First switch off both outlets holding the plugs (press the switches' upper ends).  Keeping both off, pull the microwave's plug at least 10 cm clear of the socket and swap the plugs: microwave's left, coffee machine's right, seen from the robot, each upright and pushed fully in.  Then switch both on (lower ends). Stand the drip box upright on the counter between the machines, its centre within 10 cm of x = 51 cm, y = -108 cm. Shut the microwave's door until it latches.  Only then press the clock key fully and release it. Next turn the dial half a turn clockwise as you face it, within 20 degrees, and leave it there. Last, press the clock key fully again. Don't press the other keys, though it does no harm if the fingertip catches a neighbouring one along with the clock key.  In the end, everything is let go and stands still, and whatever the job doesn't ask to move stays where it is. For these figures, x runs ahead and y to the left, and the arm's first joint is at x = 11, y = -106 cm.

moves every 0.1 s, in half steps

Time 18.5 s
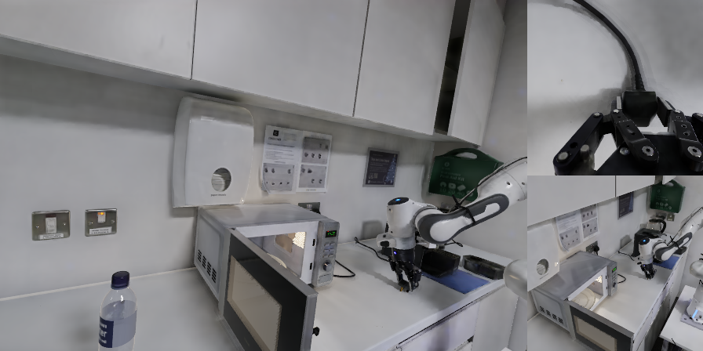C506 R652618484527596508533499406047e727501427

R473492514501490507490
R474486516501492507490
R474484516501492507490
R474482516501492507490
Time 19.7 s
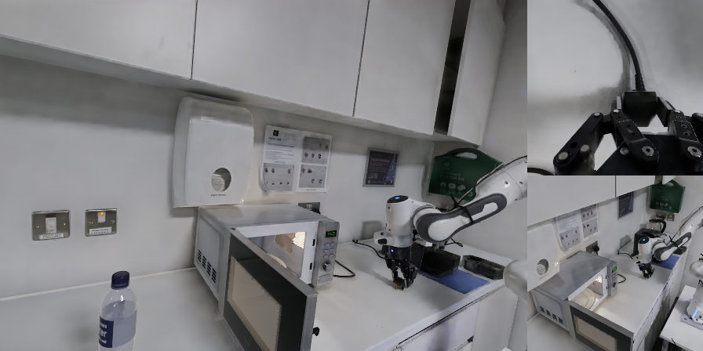C506 R648617487524596511537501407047e727501427

R502500493
R503500495
R505500496
R505500496
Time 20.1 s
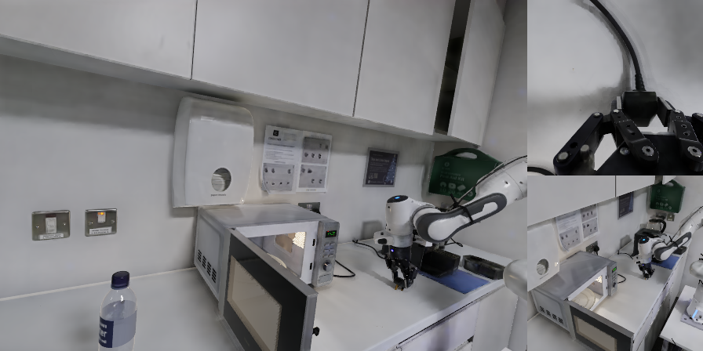C506 R648617486524597510537501407047e727501427

R506500498
R504500499
R504500499
hold
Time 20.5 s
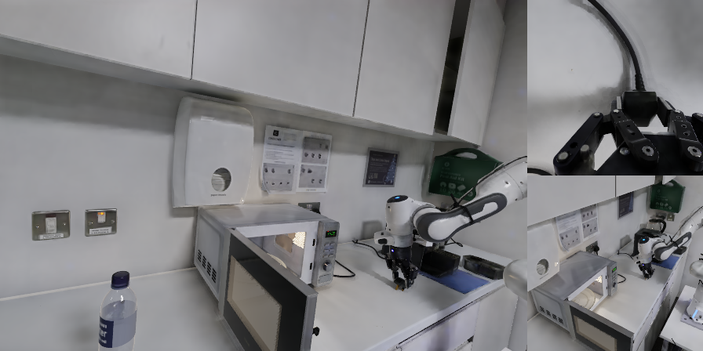C506 R649617486524597509537500407047e727501427

hold
hold
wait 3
R500500500500500500517
R500500500500500500517
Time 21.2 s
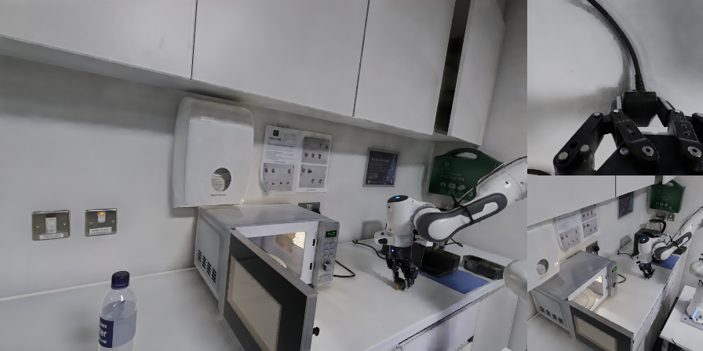C506 R649617486524597509537500407050e727502427

R500500500500500500517
R500500500500500500512
hold
hold
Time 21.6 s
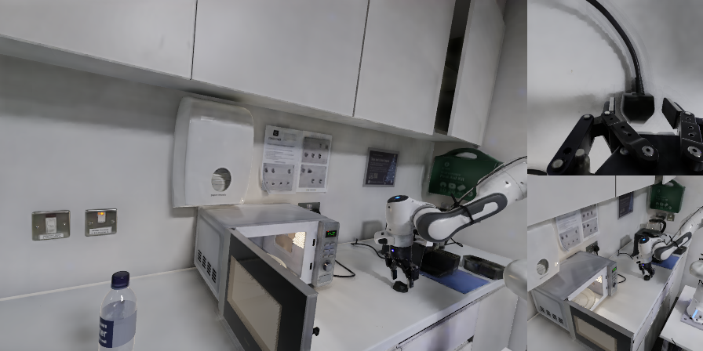C506 R649617486524597509537500407064e727502427

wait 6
R500488500
R500474500
R500452500
R500436500
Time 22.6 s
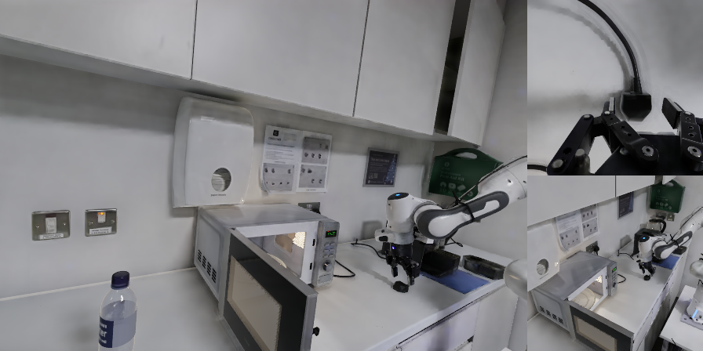C506 R649613486525596509537500407064e728501426

R478422515500510510500
R457416529500520516500
R420424556500540528500
R387432577499556537500
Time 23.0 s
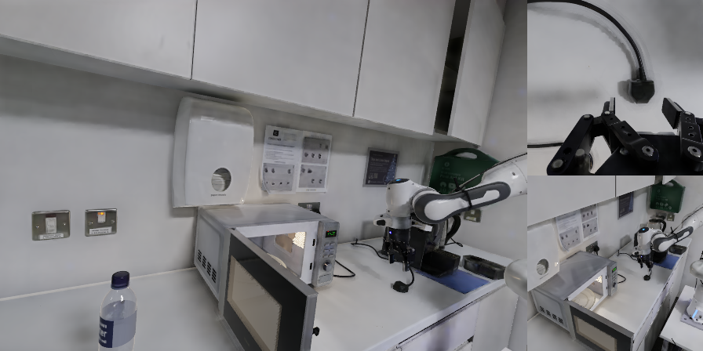C506 R642601490516599506526502404064e729502426

R363442591501568543500
R349450602502574544500
R350454610505576545500
R356454615506576543500
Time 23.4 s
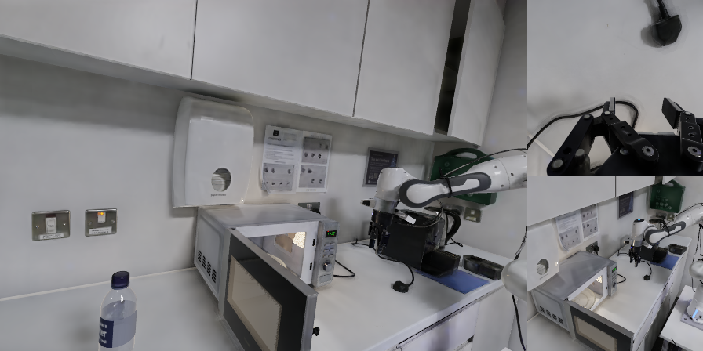C506 R621592503491600503492503400064e724503433

R367456619512574544500
R378458623518572545500
R393462626525570547500
R403464626529566546500
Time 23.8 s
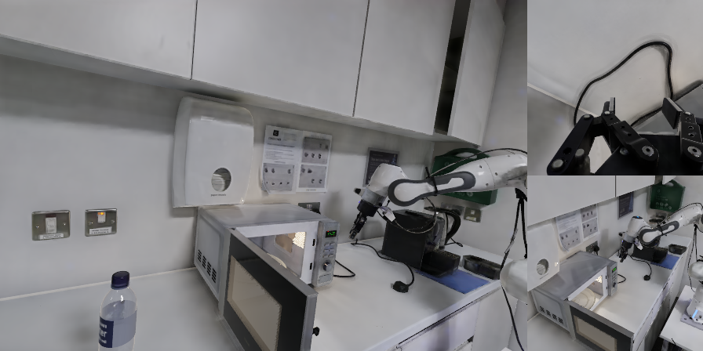C506 R603585520468593517458502409064e716503438

R414468630536566545500
R421468632542564543500
R428470624544562539500
R446470589535546528500
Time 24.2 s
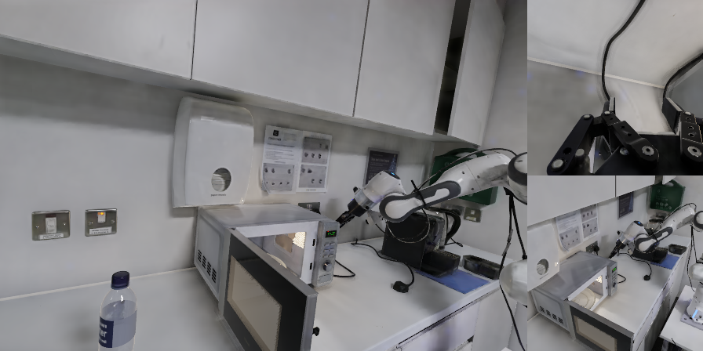C506 R591583539455579542432501426064e704502440

R455464575533540522500
R465454561529532520500
R464456567529532523500
R467462552523526520500
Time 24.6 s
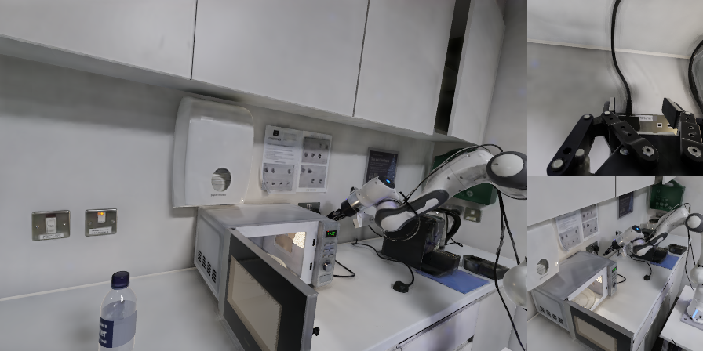C506 R586580548456569558422502438064e691501440

R464466551522524521500
R465472543518520519500
R464478544514512514500
R462488546507506509500
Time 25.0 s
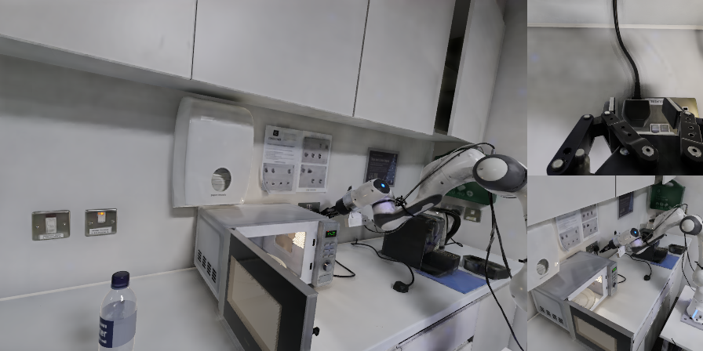C506 R582575556458559569415501448064e683502441

R459498548502500506500
R460510552
R462516548
R461518541
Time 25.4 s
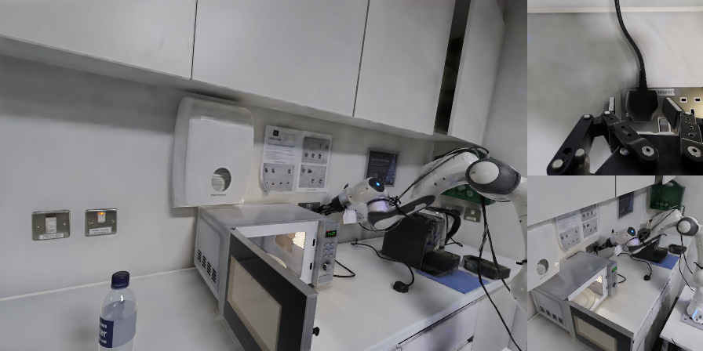C506 R579574563458557570414499449064e681506445

R467516526
R473512514
R477510506
R481508502
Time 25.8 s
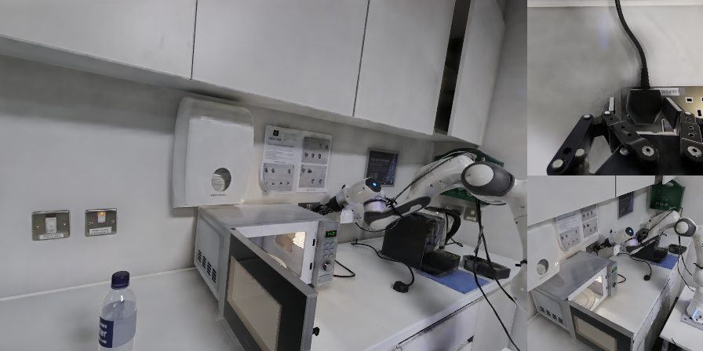C506 R577574566457557570414499448064e681509448

R483508498
R485510497
R488510497
R492508499
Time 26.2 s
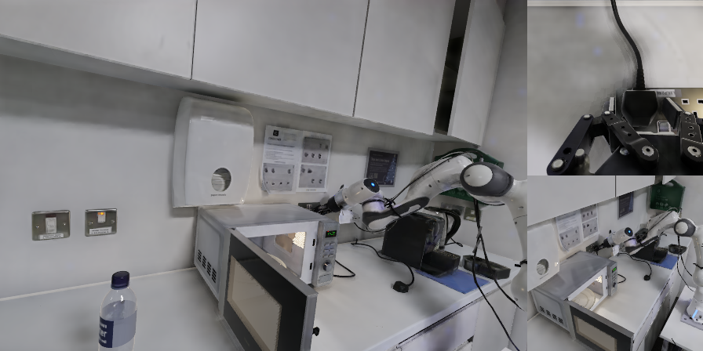C506 R575575565457558569415499448064e680509449

R497504502
R502502503
R505500503
R504498502
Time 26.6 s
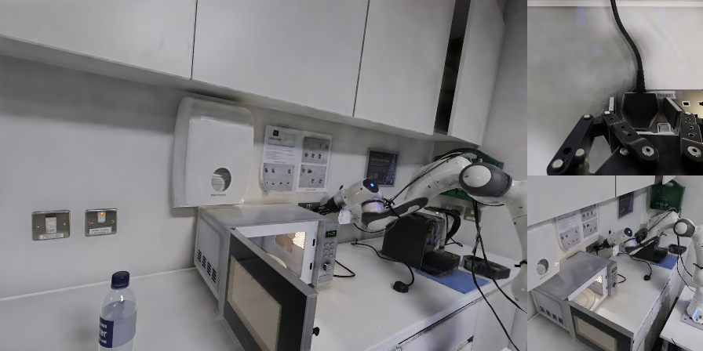C506 R575576566457558569415500448064e680510449

hold
hold
hold
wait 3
R500500497501500502460
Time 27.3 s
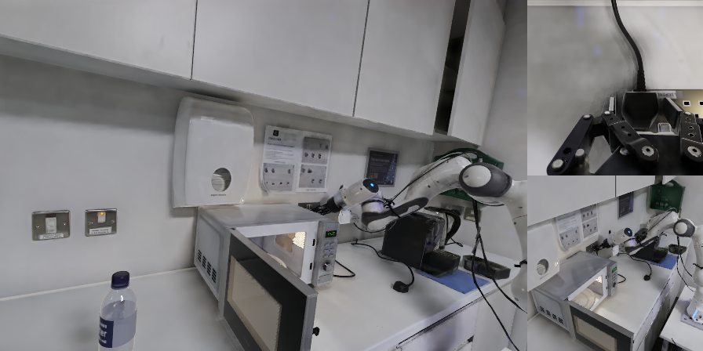C506 R575576566457558569415500448063e680510449

R500500497501500502460
R500498497501500502460
R500496497501500502460
R503496500501502502460
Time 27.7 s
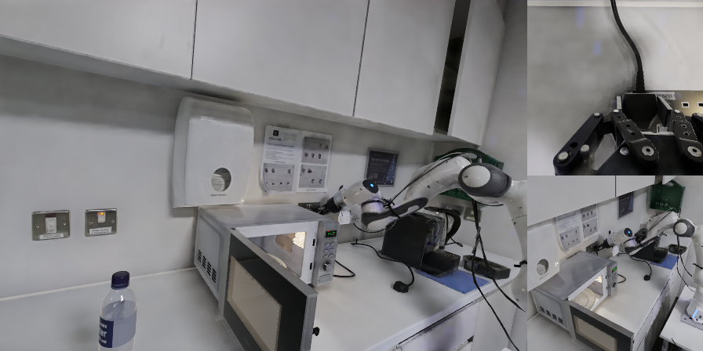C506 R574576565457558569415500447047e679510449

R503496500501502502460
R503496500501502502460
R503496500
R503496500
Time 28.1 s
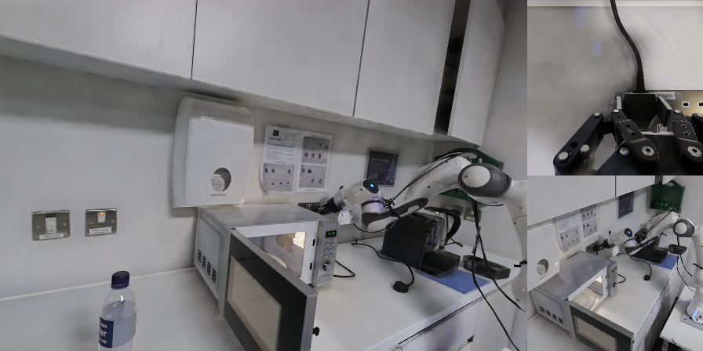C506 R574576565457557570415499448047e679510449

R503496500
R503496500
R508496491
R512496483
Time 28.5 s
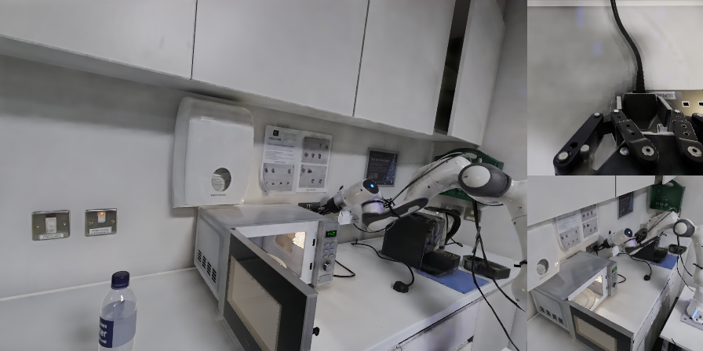C506 R575576565457557570415499448047e679510449

R517496476
R522496467
R534496447
R547496427
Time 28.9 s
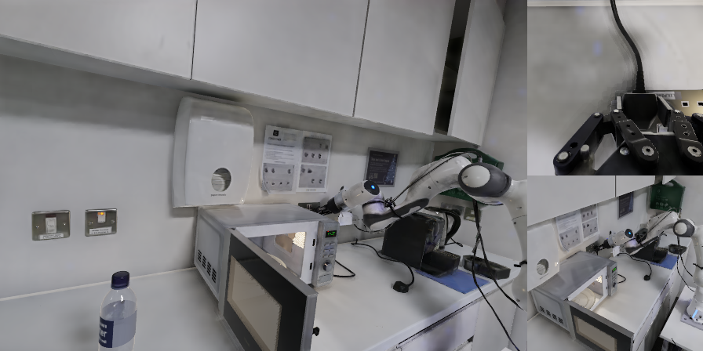C506 R575576564456556570415499448047e679508447

R559496391
R569494368
R567494357
R569498353496502495490
